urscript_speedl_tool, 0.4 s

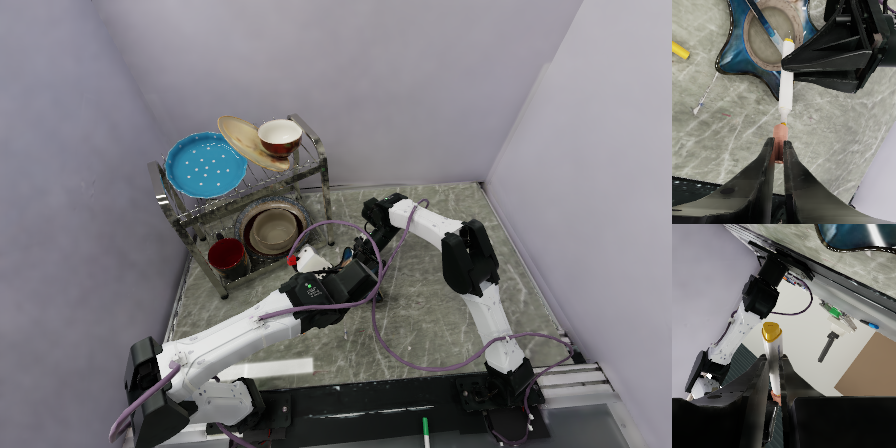R 21 709 387, -66 54 -52, 75 55 -38, 11. L 8 638 309, 4 74 67, 67 -52 53, 9. Camera 850, -2 78 63, 100 3 0

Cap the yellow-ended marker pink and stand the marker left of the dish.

speedl(in_tool([-0.004, 0.000, 0.000, 0.00, -0.01, 0.01]), a=5) # right
rq_move(255) # right
speedl(in_tool([0.000, 0.000, 0.001, 0.00, -0.01, 0.00]), a=5) # left
rq_move(255) # left
